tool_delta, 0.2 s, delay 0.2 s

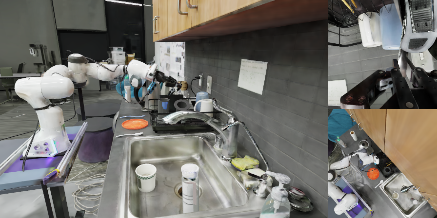R 97 213 1165, 92 38 -11, 19 -16 97, 17. Camera 556, 0 30 95, 100 1 0

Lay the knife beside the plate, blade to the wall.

R418500512500500500483
